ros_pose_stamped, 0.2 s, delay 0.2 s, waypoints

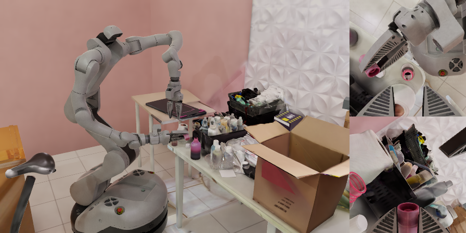R 450 105 102, 80 60 -1, 32 -41 86, 33. L 362 136 202, -1 0 -100, -100 8 1, 48. Camera 1043 -1655 902, -33 88 -34, 94 35 0
right_pose: {position: {x: 0.4499, y: 0.1050, z: 0.1022}, orientation: {x: 0.474, y: 0.527, z: 0.692, w: 0.133}}
right_gripper: {position: 0.0326}
left_pose: {position: {x: 0.3618, y: 0.1364, z: 0.2017}, orientation: {x: 0.679, y: -0.734, z: -0.003, w: 0.002}}
left_gripper: {position: 0.0477}

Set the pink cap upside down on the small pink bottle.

right_pose: {position: {x: 0.4187, y: 0.1117, z: 0.1188}, orientation: {x: 0.232, y: 0.659, z: 0.626, w: 0.346}}
right_gripper: {position: 0.0248}
left_pose: {position: {x: 0.3619, y: 0.1361, z: 0.2015}, orientation: {x: 0.680, y: -0.734, z: -0.003, w: 0.003}}
left_gripper: {position: 0.0498}
